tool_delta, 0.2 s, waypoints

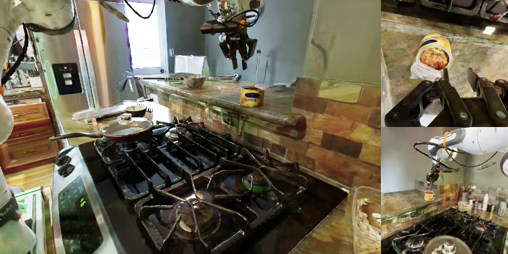R 177 69 774, 24 94 24, -71 0 70, 37. Camera 384, -1 36 93, 100 2 0

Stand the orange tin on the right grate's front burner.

R499500520500500501501
